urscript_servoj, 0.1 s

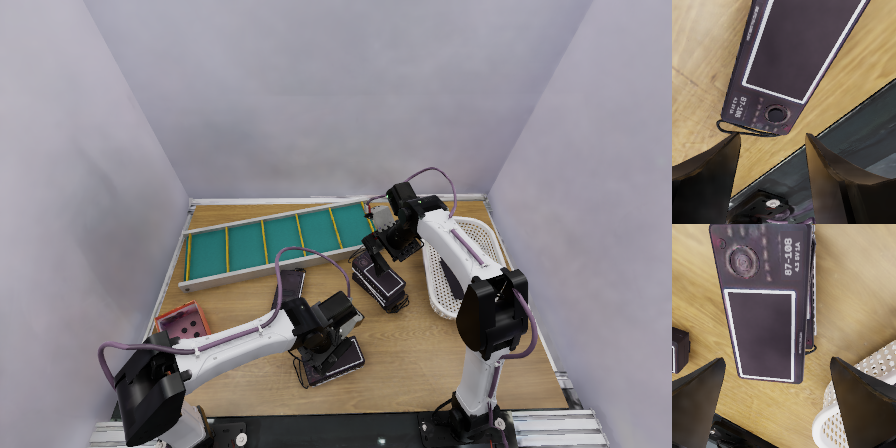R joints 15 111 101 -65 -14 -18, 376 -173 143, 17 30 -94, 58 -80 -15, 86. L joints -60 96 70 -51 2 -11, 148 29 85, 7 -19 -98, -76 -65 7, 52. Camera -66 -8 887, 62 -3 -78, -5 -100 -1
servoj([0.2542, 1.9408, 1.7659, -1.1377, -0.2368, -0.3099]) # right
rq_move(1) # right
servoj([-1.0438, 1.6836, 1.2159, -0.8931, 0.0327, -0.1939]) # left
rq_move(101) # left

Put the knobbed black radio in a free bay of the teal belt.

rq_move(0) # right
servoj([-0.8868, 1.4035, 0.9136, -0.5085, 0.2639, 0.0751]) # left
rq_move(1) # left
